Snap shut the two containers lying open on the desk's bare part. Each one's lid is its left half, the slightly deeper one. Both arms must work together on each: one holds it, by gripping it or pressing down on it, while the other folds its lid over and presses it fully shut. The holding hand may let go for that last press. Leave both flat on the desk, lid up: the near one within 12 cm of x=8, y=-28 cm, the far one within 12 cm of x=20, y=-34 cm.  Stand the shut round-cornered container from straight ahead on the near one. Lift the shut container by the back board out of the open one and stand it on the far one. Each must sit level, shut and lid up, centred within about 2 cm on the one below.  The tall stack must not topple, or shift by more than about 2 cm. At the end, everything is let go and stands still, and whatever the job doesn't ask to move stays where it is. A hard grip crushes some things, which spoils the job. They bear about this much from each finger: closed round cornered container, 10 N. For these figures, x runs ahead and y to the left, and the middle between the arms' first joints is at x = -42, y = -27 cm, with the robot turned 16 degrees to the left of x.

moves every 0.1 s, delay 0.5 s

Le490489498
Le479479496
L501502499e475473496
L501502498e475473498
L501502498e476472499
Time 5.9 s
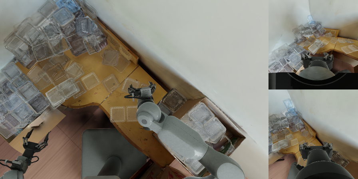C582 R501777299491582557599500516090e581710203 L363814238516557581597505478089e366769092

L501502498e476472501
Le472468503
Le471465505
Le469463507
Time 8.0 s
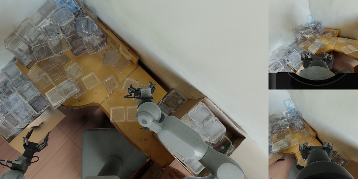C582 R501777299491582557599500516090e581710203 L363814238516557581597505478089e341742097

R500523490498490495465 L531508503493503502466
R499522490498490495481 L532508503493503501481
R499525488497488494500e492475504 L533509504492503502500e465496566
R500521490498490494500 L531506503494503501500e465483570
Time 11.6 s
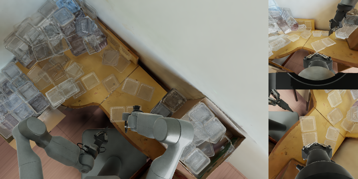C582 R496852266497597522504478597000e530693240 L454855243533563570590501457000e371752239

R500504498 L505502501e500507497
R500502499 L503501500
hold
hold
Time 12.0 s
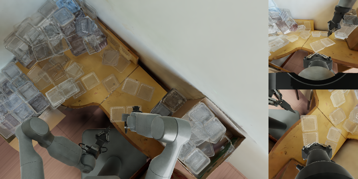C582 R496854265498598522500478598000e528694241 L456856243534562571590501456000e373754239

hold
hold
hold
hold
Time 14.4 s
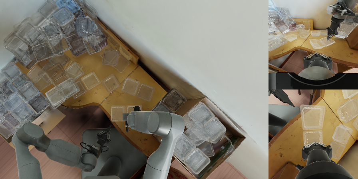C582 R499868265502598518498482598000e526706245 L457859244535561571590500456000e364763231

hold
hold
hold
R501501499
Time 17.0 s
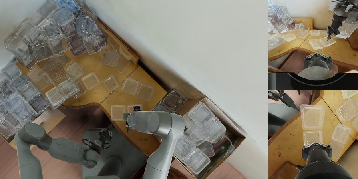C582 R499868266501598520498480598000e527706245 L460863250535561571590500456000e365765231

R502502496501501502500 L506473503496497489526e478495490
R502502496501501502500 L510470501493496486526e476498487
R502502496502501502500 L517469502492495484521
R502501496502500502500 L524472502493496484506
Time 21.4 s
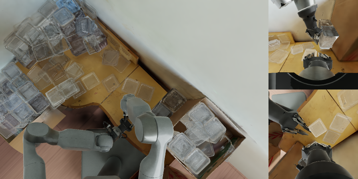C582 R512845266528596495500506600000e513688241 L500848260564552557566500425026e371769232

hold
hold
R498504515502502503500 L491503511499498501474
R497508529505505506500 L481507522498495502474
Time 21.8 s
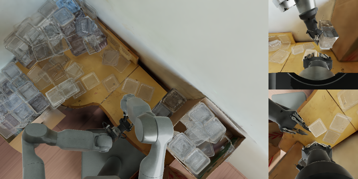C582 R512845266528596495500506600000e513689241 L499847260564552557566500425026e370769231

R497510534506506507500 L476508530499494502484
R497511532505506508500 L478507529499495502500
R498511534506506508500 L477507530498495502500e487501493
R500511532506506508500 L477506529499495502500e488502492
R501511530506506508500 L476508529499494501500
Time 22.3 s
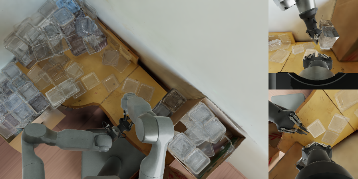C582 R511846273524597498503502600000e515690242 L496848263561554558568500427000e368769230

R504512529506507508500 L478509527498495501500
R505511526505507508500 L478508526498495502500
R504508515503504505500 L486504518500496502500
R504506511503503504500 L489502515500497501500e497502497
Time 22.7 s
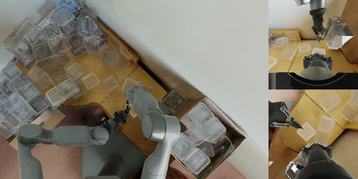C582 R510849287513599504510494599000e521695243 L487851275556556561573501432000e364768229

R502507511503503504500 L489503514499498500500
R505507511503503504500 L488504514499497501500
R503506509502502504500 L490504511
R503504506501502503500 L493502509
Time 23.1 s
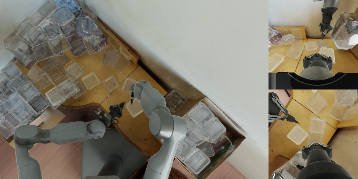C582 R512853297505599511519488597000e528700243 L479854283551559563577501436000e361767228

R502504505501502502500 L494501509500498500500
R501504504 L494501508
R500504503501501502500 L496501506
R500503503 L495501506499499501500
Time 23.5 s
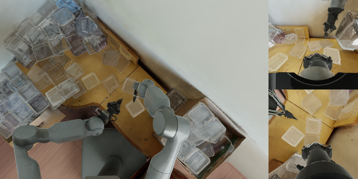C582 R513854302500599515523485596000e531702243 L476855287549560563579501438000e360768227

R501503502501502502500 L495501506
R500503503 L496500507
R500503501 L497500504
R499502499 L498500503
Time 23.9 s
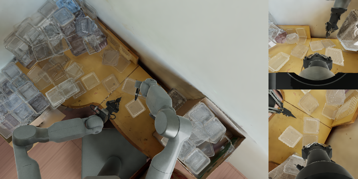C582 R514855304498599517525484595000e533704243 L474856290548560564580501439000e360767227

R499502498 L499499502e499503498
R499502498 L499499502
R499502498
R499501499
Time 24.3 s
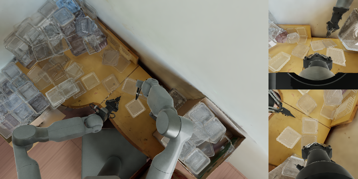C582 R514856306497598518527483595000e534705243 L473856291547561564580501440000e360767227

hold
hold
hold
R500515499
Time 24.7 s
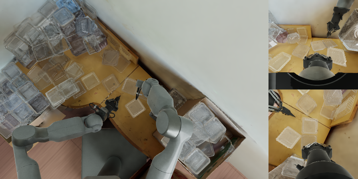C582 R514856305496598518527483595000e533706243 L472856292547561564580501440000e360768227

R500530499
R501527497
R500518499
R500513502
R500511501
R500507500
R506503512
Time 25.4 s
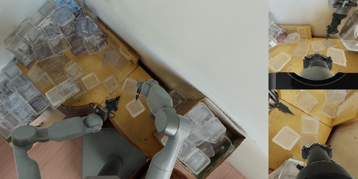C582 R514864304496598518527484595000e533711244 L472856292547561564580501440000e359768227

R514502522
R516497511 L502502504
R513492493 L505504508
R510493484499500498500 L506504508
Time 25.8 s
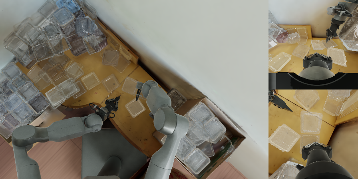C582 R514868306496598518527484595000e532715245 L472856292547561564580501440000e360768227

R511495486 L505503505
R509498487499500498500 L503503504
R508499489 L504502503
R506499493 L504502502
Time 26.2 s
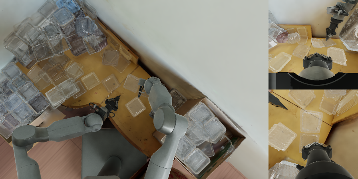C582 R518867308496598518527484595000e532716245 L473857294547561564580501440000e360768227

R505501496 L504502502500499499500
R504502498 L505502503
R503502499 L505503503
R503503497 L505502504
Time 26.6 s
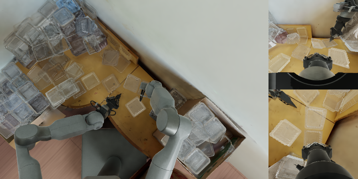C582 R521866302498599516527485595000e535713244 L474858296547561564580501440000e362768228

R502502498 L503501502
R502504499 L502500500
R502505500 L502500499
R502503501 L502500499
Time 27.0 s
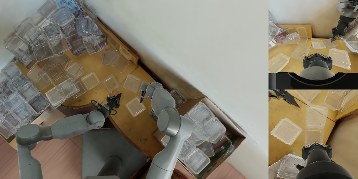C582 R522867301498599517527485595000e535713243 L475859297547561565581501441000e364769228

R501503499 L502500499
R501503498 L502500499
R501503498
R501503498
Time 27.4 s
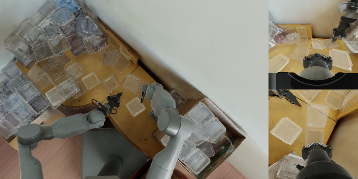C582 R522868301498599517527484595000e536713243 L475859298546561565581501441000e365769228

R501503498
R501503498
R501503498
R501503498
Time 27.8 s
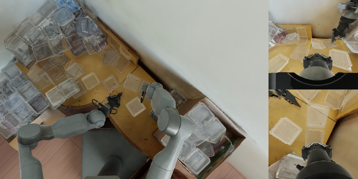C582 R522868301498599517527484595000e535713244 L475859298547561564581501441000e366770229

R501503498
R501503498
R501503498
R501503498
R501503498 L505508512500495500500
R501503498 L510517523500490500500
R501503498 L508514520500491501500
R501503498 L506511523500496501500
R501503498 L511508529
R501503498 L508490521497497495500e507507497
R501503498 L502471509495495490500e487505492
R501503498 L499473504496496491500
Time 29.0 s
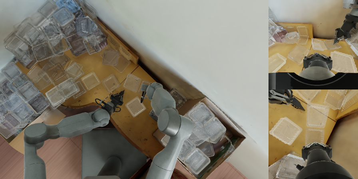C582 R522868301498599517527484595000e536713244 L479864303541561568586500449000e373773229

R501503498 L507474499495497490526
R501503498 L511470497493495487526
R501503498 L517469497493495485520
R501503498 L521473494493496485506
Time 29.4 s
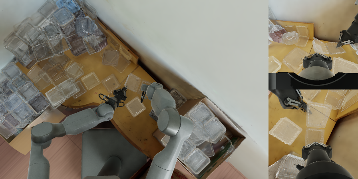C582 R522868301498599517527484595000e535713244 L483859311543561567588491453000e376775229

R501503498 L526479492494498487500
R501503497 L529482492495499489500e510513493
R501503497 L527486491496499492500e512513494
R501503497 L527490491500503496500
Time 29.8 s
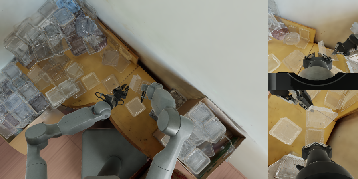C582 R522868301498599517527484595000e535713244 L487849309549559564587473459025e373776227

R501503497 L530492490504507500500
R501503497 L522498492507510505500
R501503497 L513502496510511508500
R501503497 L508504499511511509500
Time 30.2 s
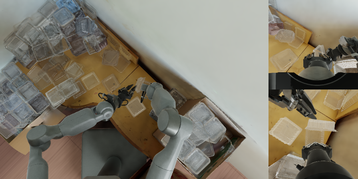C582 R522868301498599517527484595000e535713244 L498842306556556561582456465026e376779226

R501503497 L509505497510511509500
R503488498 L504503499506506505500e504499502
R504473498 L500502500502502502500e501503498
R504471502
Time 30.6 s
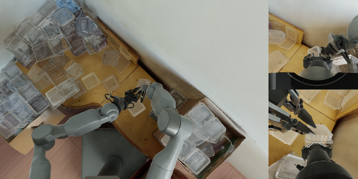C582 R522868301498599517527484595000e536713243 L508841302562553558579463450026e381779227

R515475501498501497500 L504503500
R526477494494501494500 L510506498
R521482498497501495500 L508506498
R511475503499500497500 L507508499
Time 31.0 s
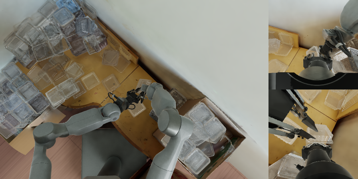C582 R523864300498599516527485595000e536710243 L511842301564552557575474440026e383777229

R508468499498500497500 L510511500
R507466503500500497500 L512511497
R503480503 L510515498504503504500
R502493502 L510519500508506507500
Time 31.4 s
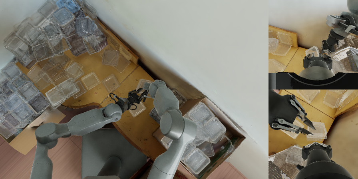C582 R529856298503599511527488595000e537702241 L514844300564552557575474439026e385778229

R502498500 L508519502509508509500
R502499501 L504516507510508510500
R502499501 L500512507510507509500e509500501
R501499501 L499508503509506508500e505502499
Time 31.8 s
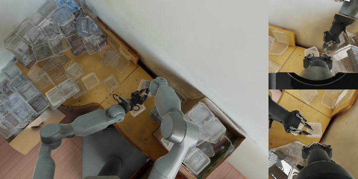C582 R531846298505599509527489596000e536696239 L518848299563552557575477438026e391779229

R501499501 L499505501504503504500
L499504500
L495496500
L492490499
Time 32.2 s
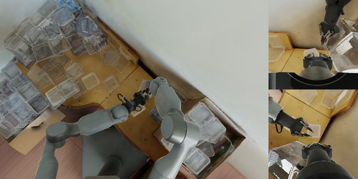C582 R531846298506599509527490596000e536695238 L521855300564552557568497426026e396779230

L492486499
L495485500
L496488500e492502498
L496490501e493503497
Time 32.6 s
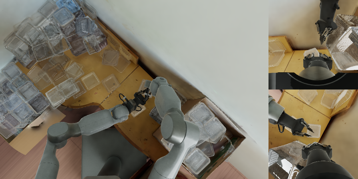C582 R531845298506599509527489596000e536695238 L521855300564552557566500425026e396778230

L497493500
L497493500
L496494501
L496493502
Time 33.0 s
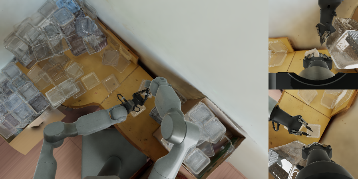C582 R531845298506599509527489596000e536695238 L518850299564552557566501425026e392778230

L497493501
L498495502
L498497502
L498499502
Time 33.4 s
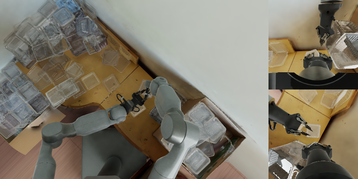C582 R531845298506599509527489596000e536695238 L518848299564552556566500425026e391778230

L498499502
L498499503
L498499503
L498499502
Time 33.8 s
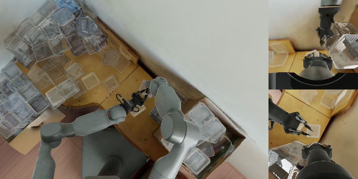C582 R531845298506599509527489596000e536695238 L517847299564552557566500425026e390778230

hold
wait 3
R499485501 L485500502498501502540
R498471502 L470500503496502505540
R497463504 L463499507496502506540
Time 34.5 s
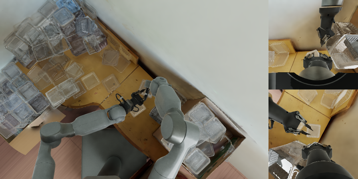C582 R531845298506599509527489596000e536695238 L517847299563552557566501425026e389777230

R498476502 L480497502498502503533
R498476502 L479498502498501503522e484496499
R497471500 L472501500496502504510e480493499
R496463504 L464500505496502505500
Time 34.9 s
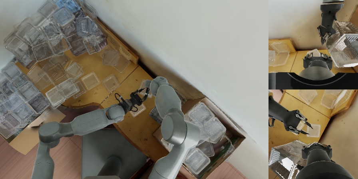C582 R531840298506599509527490596000e536692237 L510847300562557554566501425056e386776231

R498476503 L478499503498502503500
R498476502 L479499502498502503500
R498471500e492481490 L471501500496503505500
R497464504e490478488 L462500506496502506500
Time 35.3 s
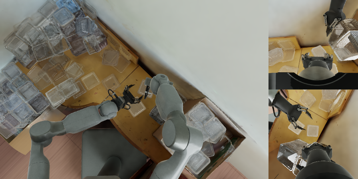C582 R531829299506599509527490596000e536685233 L499847301560563550564501423089e378772232

R498476503 L478499503498501504500
R498491501 L479501501497501504500e490480506
R498500498 L472502500496503504500e487474507
R498501498 L460500508497502506500
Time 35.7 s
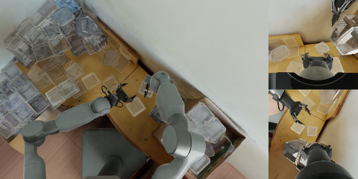C582 R530818299506599509527490596000e535678229 L487847302557569545561501421089e371767232

R499501498 L474501504497501504500
L478500502497501504500
L470502502496502505500e492477504
L464501506497502505500e491473505
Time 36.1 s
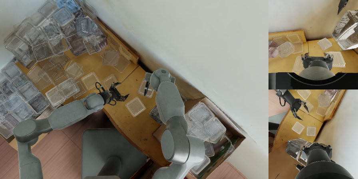C582 R530811301506599510527489596000e533673227 L476847303554574540559501419089e365760234

L473501506498501504500
L479502503498501504500
L481502501498501503500
L481501503498501503500e499480505
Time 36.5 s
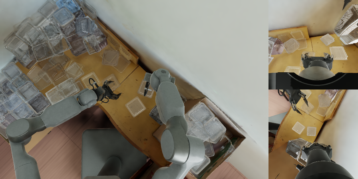C582 R529811300506599509527489596000e533673227 L465847304550579535557500418089e361753235

L484502502498501503500e502478506
L488500503
L491501501499501502500
L492501500
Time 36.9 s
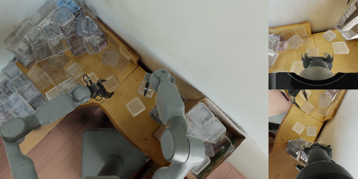C582 R529812300506599509527489596000e533673227 L455847306546583532555501416089e358745236

L492500502e504485505
L493502501499500501500e505483506
L493501501
L495501500499501501500
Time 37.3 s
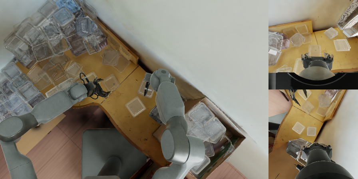C582 R529812300506599509527489596000e533673227 L450847306544585529554501416089e358739237

L496501500
L496501502e504491503
L498501501e504492503
hold
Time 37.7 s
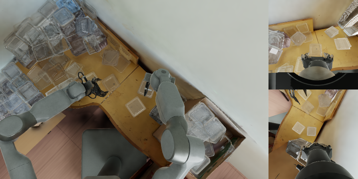C582 R529812300506599509527489596000e533673227 L447847307543586528554501416089e359735238

hold
hold
hold
hold
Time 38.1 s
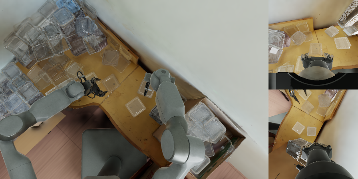C582 R529812300506599509527489596000e533673227 L446847307543586528553500415089e360734239

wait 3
L509505505
L518510511
L523512514
L521511516
L512510511e521504507
L504508505e513500504
L497507503
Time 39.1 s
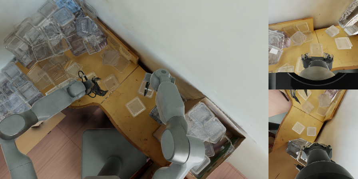C582 R529812300506599509527489596000e533673227 L450850308543586527553500415089e364735241

L499504503
L500506500
L500507500
L500506500
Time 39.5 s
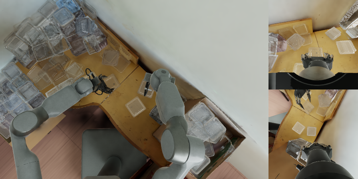C582 R529812300506599509527489596000e533673227 L456854312543586527553500415089e372738243

L499504500
L499502500
hold
L500500500500500501495
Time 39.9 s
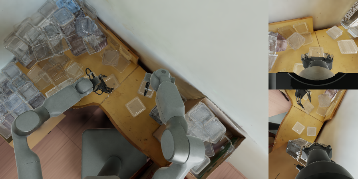C582 R529812300506599509527489596000e533673227 L456856313543586527553500415089e373738244

L500500500500500501495
L502496496501500500495
L504492493501500500495
L510477485500500500495e493480500
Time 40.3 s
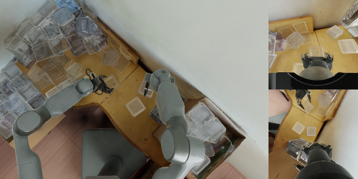C582 R529812300506599509527489596000e533673227 L456857313543586528553500415089e374739244

L513463481499500500495e489472500
L509474487500501500508
L504491495
L500500497
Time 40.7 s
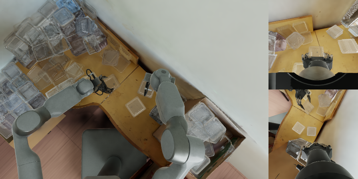C582 R529812300506599509527489596000e533673227 L456856311542586528553501415085e373737244

hold
hold
hold
hold
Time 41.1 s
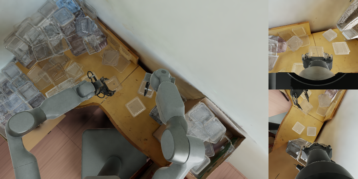C582 R529812300506599509527489596000e533673227 L460847307542586528553501415085e370732244

L510494491
L520488482500499500500
L527485476
L529487475
L529488475500500499500e512490504
L529488475e513488505
